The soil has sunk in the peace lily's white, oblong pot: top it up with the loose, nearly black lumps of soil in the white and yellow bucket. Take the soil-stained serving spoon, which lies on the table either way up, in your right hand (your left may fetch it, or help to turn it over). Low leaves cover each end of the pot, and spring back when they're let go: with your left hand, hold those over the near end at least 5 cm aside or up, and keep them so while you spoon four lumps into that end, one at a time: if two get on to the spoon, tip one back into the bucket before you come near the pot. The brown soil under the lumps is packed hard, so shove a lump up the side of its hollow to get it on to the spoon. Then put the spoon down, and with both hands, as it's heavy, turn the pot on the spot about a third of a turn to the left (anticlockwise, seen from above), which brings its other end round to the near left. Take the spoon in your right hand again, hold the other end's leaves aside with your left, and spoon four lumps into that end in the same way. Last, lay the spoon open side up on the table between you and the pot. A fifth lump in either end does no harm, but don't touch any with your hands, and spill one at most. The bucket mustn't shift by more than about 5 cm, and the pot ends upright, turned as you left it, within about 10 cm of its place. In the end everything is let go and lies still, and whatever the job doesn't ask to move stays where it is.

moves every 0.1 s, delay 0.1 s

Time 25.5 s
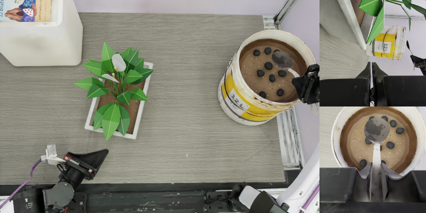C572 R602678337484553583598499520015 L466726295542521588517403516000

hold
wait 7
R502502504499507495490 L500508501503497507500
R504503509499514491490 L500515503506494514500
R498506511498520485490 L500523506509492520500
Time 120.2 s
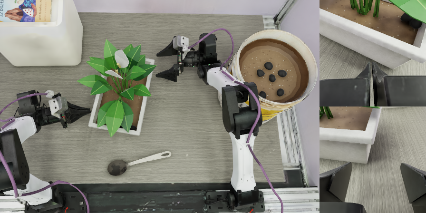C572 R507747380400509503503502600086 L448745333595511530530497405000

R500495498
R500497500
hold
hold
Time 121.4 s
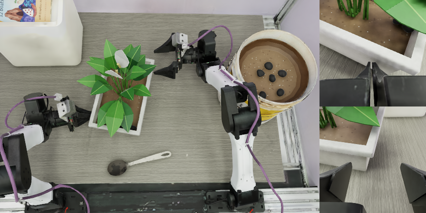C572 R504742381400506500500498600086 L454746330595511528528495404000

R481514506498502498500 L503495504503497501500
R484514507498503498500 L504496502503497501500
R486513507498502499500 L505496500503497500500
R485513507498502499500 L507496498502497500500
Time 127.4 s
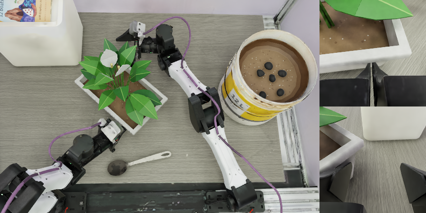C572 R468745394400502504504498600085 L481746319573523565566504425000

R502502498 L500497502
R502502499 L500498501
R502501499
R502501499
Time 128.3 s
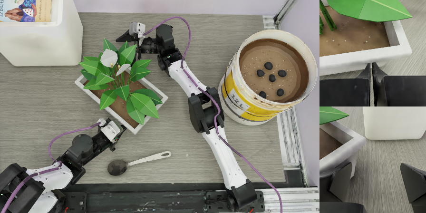C572 R468745394400502503503497600085 L481745320573521565565506425000

hold
R506501505499502500500 L496503495498500501500
R511500509499503500500 L492505491496500502500
R517500514499505500500 L489509486494501503500
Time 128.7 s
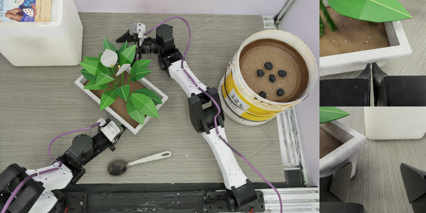C572 R468746393400503501501499600085 L481743320573520566566506425000

R522498520500507500500 L487517481491501505500
R530493517502509500500 L486528476488502508500
R537487515504512499500 L484533472487503509500
R543479514507515498500 L476533466484504510500
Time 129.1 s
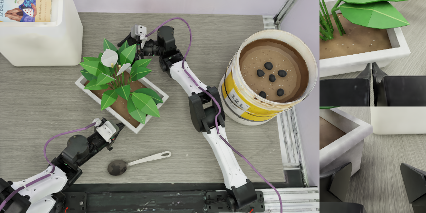C572 R472755388400506497497509600085 L479739320572518567567507426000

R543451518516516500500 L467534461481505512500
R535435529520516502460 L472542461479506512500
R526440534521515504460 L483562461475508514500
R518451537519514504460 L495577464471509515500
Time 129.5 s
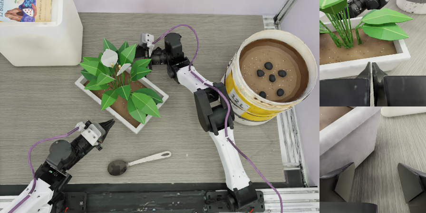C572 R479753384400509499500510600062 L471726319571507570569512429000

R516465534515513503460 L497579467471508515500
R516469533513513502460 L496567470475506512500
R528466525511517498473 L489555470476506511500
R539465516509520495500 L482543471478505511500
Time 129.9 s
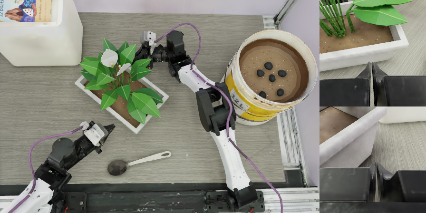C572 R480750385400508500501505600002 L471734316572519566566509425000

R547464506506522492500 L475531474480504510500
R546462502505522490500 L475518480483504509540
R544469499503522488500 L477513484482505509540
R544480495500522487500 L479511487482505509539
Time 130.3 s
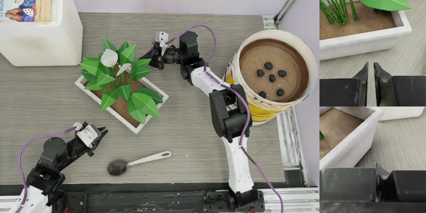C572 R492740382402513513513501599000 L464734314571525566566508425022

R533493501499518489500 L487517483482505507508
R535495499497519488500 L487517483482505507505
R537494498497520487500 L486515485482505507500
R543493490495522486500 L480509491483503507500
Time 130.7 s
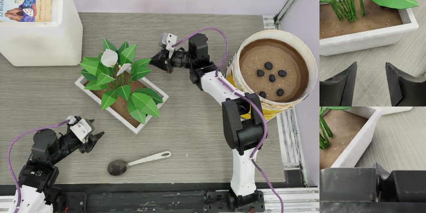C572 R500735377405521523523501597000 L459731316570532564566508425045

R545484487497524486500 L479507494482502507500
R544479487498524487500 L481510492481503506500
R544483485497525487500 L482511491480503506500
R541488482496525488500 L482511493479502505500
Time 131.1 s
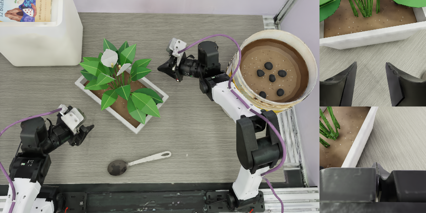C572 R509729368412531535537501593000 L451727320565540565567510427046

R540493479495526489500 L483511494479502505500
R539494476494527490500 L484511495479501504500
R535493474495528492500 L485512495479501503500
R531493472495528494500 L486512496479500503500
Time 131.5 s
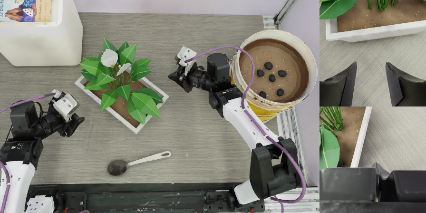C572 R519724358421539548552500586000 L443725326560550562569507428046

R526494470496527495500 L487510497480499502500
R521496468496528496500 L488511500480499502500
R520498468496529497500 L488514501479497502500
R520499469497530498500 L488516502479497502500
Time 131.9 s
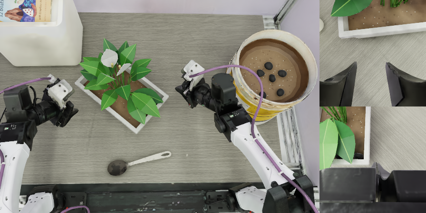C572 R523720344431541560565499576000 L438723333557557559570504429046

R517499470498532499500 L489516503479496502500
R516500470498533499500 L490516505480496502500
R515501473498533499500 L492516504480495502500
R511502475499534500500 L495517504481496502500
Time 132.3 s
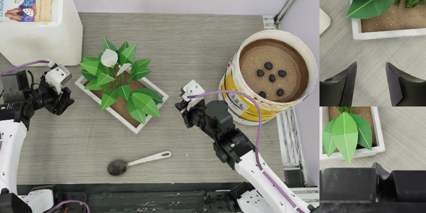C572 R522718329441541569576500565000 L434724341553563556572501431046

R508503478500536500500 L499517504482496501500
R504504477501537500500 L502517505482496501500
R501505481502537501500 L507518504483496500500
R499505485503537501500 L510518504483497499500
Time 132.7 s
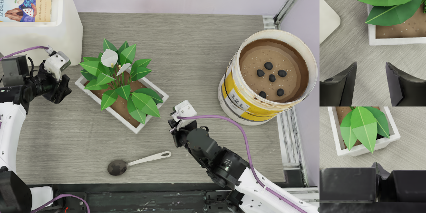C572 R516718315452542577585501553000 L431725350549567555575500434046

R496503489504536502500 L513518502484497499500
R499496497506532502500 L512516498485498498500
R494490499509530504500 L513517497486498498500
R490489500511529505500 L515517497487499498500
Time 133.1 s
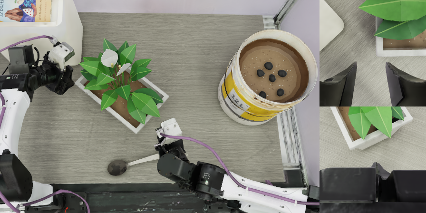C572 R509723306466544583593500538000 L432727356548570554576498435046

R480492495512527504500 L518517500487500499500
R485493497512523503500 L518516498488500499500
R484493502514522504500 L513514493489500499500
R482492507517521505500 L509512487489499499500
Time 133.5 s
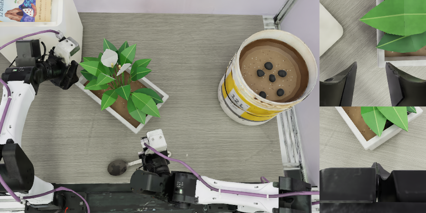C572 R500724301476541588597502525000 L435728361548571552575497434046

R473492508520520505500 L506511485489499499500
R477492507519517504500 L506511485489499498500
R478494512520515504500 L506511484489499498500
R477494518522515505500 L507512483489499498500
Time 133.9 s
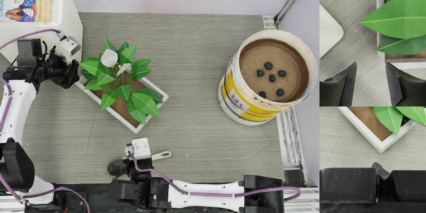C572 R490728300484535592599502516000 L436728361548571552575497434046

R470496522524515506500 L506511484489500499500
R474494520522513506500 L505510484491500499500
R479498523521514505500 L503508487492500500500
R485500528520515506500 L501505490495500500500
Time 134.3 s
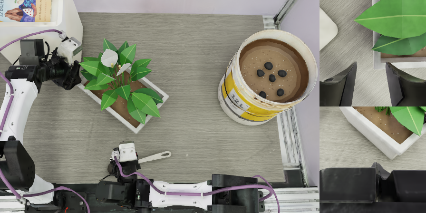C572 R480733303486523596599503513000 L437730359549573548576493435046

R490508531519517504500 L500503493497500500500
R500519530515517500500 L500502496
R509519526511517498500
R513513521508516499500
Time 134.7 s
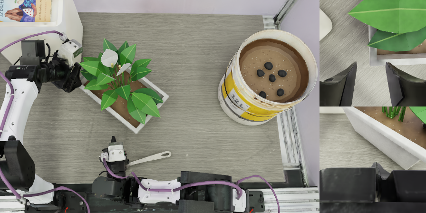C572 R472740309489510599599503511000 L437731357549575545576490435046

R515505515506515500500
R515507513505514499500
R514509512504514499500
R514512512503513498500
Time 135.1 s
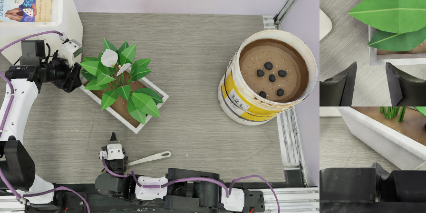C572 R471743312492506599600502508000 L437731357549575545576490435046

R513512511502513498500
R513510510502513498500
R512508510502512499500 L500498501
R512510510502512499500 L500497502
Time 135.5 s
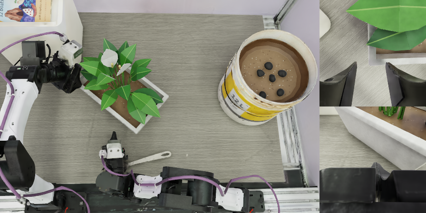C572 R471746314494505600600500506000 L437732357549575544576489436046

R513512510502512498500 L500497502
R513509509502512498500 L500497502
R513506507502512499500 L500497501
R513503506502511500500 L500498501
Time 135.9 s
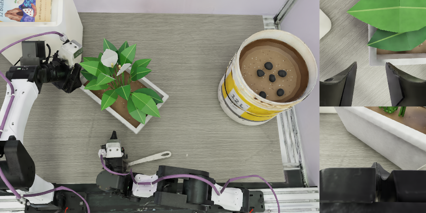C572 R471748315495505600600499506000 L437732357549575545576490436046

R513501506502511500500 L500498500
R513503506502511500500 L500498500
R514504506501511499500
R513505505501510499500
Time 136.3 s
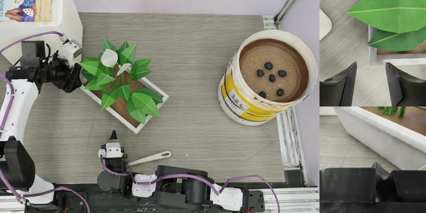C572 R471748315496503600600499504000 L437731357549575545576490435046

R512502503500509499500
R509500501500506500500
R506500500500504500500
R503501499
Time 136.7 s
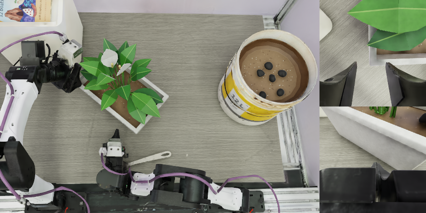C572 R474748317503503600600499497000 L437731357549575546576490435046

hold
hold
hold
hold
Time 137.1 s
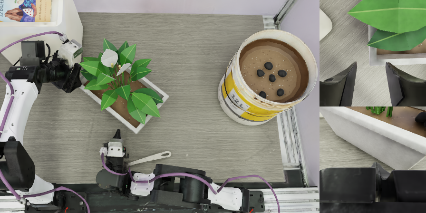C572 R475749317505503600600499495000 L437731357549575546576490435046

hold
hold
R501499502 L504502504
R503498505 L508504508
R505498506500498500500 L511508511499499500500
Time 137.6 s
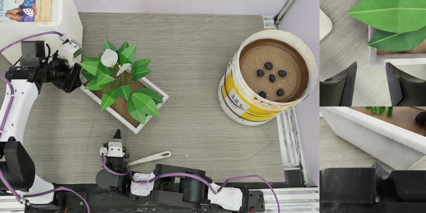C572 R475749317505503600600499495000 L438731357549575546576490435046

R507498508 L512513514
R507498507 L509517514
R505496506500497501500 L505518514499497500500
R503494505501497501500 L503515512
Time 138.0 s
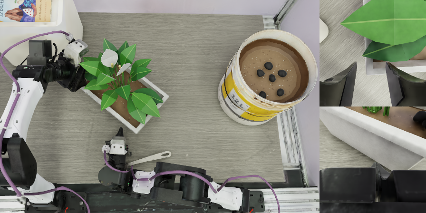C572 R477750319506503600600497494000 L441734360549575545575490435046

R502493503501497501500 L502512509
R502492503501497502500 L502515506
R502493503500497501500 L503518504
R503494504500497501500 L503521503497499500500
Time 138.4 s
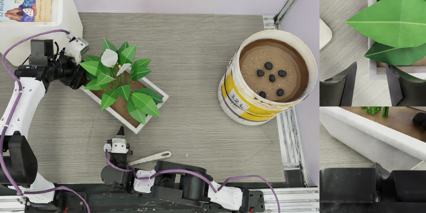C572 R478750319505503600600497495000 L442734362548573548576492436046

R503493504500497501500 L503522503497499500500
R502492503500497501500 L502519503497499500500
R501491502501497502500 L501515503497499500500
R499489501501497503500 L501512503
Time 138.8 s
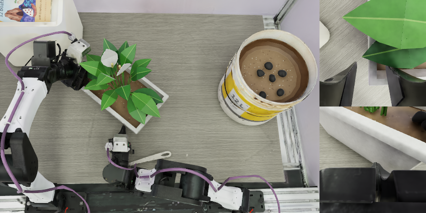C572 R479751320505503600600496496000 L442737362548574547576491436046

R499489501501498503500 L501511502
R500489501501498502500 L501511502
R500490501 L501511501
R500490501 L501510501
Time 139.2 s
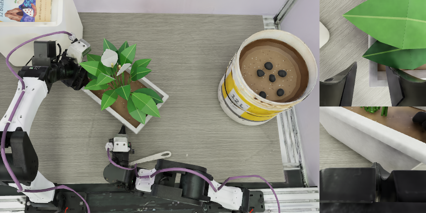C572 R479751320504503600600496496000 L442738362548574547576491436046

R499490501 L501505501
R499493500 L500502500
R499498500
R500502499
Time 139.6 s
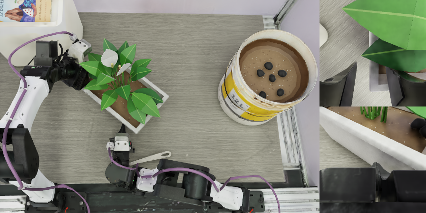C572 R479748321503502600600499497000 L443740363548574546577490437046

R500503499
R501504499
R500503499
R500503499
R500503500
R500503500
R500502500
R500502500
R500503500 L500501499500500501460
R500503500 L500501499500500501460
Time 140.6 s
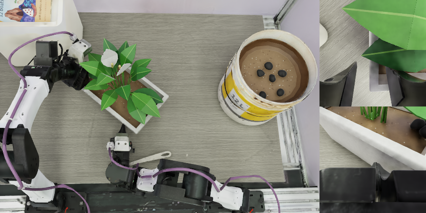C572 R479748321503502600600499497000 L443740363548574546577490437040

R500502500 L498501499500499501466
R500502500 L498501498500500500487
R500502500 L498501498500500500486
R500502500 L499501498500500500486
R504502503 L499499497499499500490
R508502507 L498497495
R510502507499498500500 L497495493499497500490
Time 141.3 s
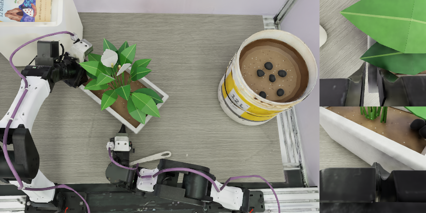C572 R479748321503502600600499497000 L443740363548574546577490437014

R510501506 L497493490498495501490
R508498503500497502500 L495494487498493501490
R506492502500497503500 L494494484497490501490
R508489503500496504500 L493494481497488500490
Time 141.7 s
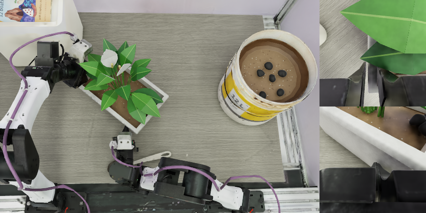C572 R482752322500504600600494500000 L443740362547575547578490438014

R509486503500497505500 L493494480496487500490
R510485504501497506500 L493494479496486500490
R512485506501498507500 L493494479496485500490
R513486508501498507500 L493494478496484500490
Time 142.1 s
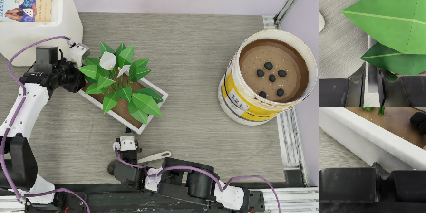C572 R484752321493506600599492507000 L442740358543576549583488445014

R514485509501498507500 L493494479496483500490
R514484510501498507500 L494494479496483500490
R514484511501499507500 L494493479496482499490
R514484511501499507500 L495494479495482499490
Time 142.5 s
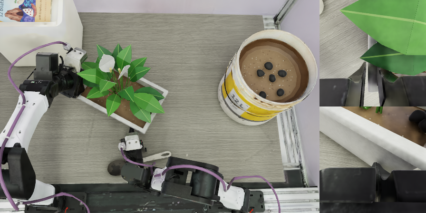C572 R486753321487507599599492513000 L440740352537578551588488454014

R514483511501499508500 L495493479496482498490
R514483511501499508500 L496493479496482498490
R513483512502499508500 L497493478496482498490
R512483512502499508500 L498494478496482497490
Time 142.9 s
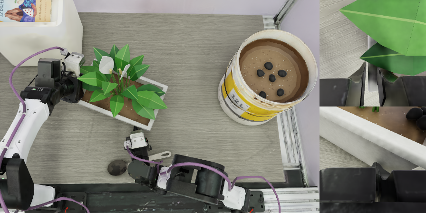C572 R490753322483509598598492518000 L440740347530580552593488465014

R512482512502498508500 L498493478496482497490
R512481512502498508500 L498493478496482497490
R512481512502498508500 L499493478496482496490
R511481513502498508500 L500494478496482496490
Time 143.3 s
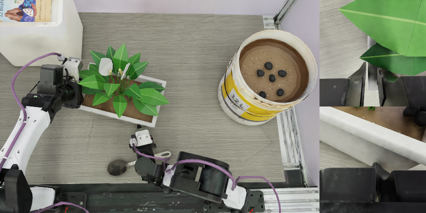C572 R493753323478510597597492523000 L440740342523581553596488477014

R510480513502498508500 L500493478496482496490
R510480513502498507500 L501493478496482496490
R509480513503498507500 L502494477496482495490
R508480513503498508500 L502493478497482495490
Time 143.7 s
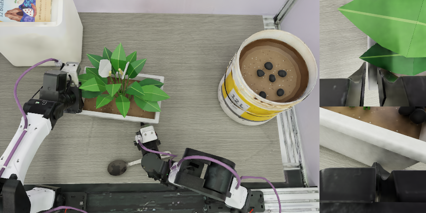C572 R495753325474512596596493527000 L440740338517583553599487489014

R508480513503497508500 L503493478497482495490
R508480513503497507500 L504494478497482495490
R507479513504497507500 L504494479497482494490
R506479514504497507500 L504494479497481494490
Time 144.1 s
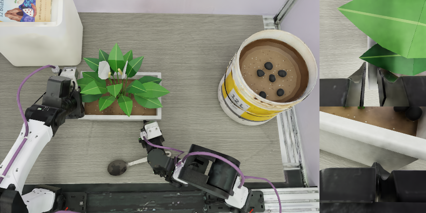C572 R498754327469514594595494532000 L441740333511584553599486501014

R506479514504496507500 L505494479497482494490
R505478513504496507500 L506495480497482494490
R504477511504497507500 L505496482498483494490
R502477510505498507500 L505497485499485494490
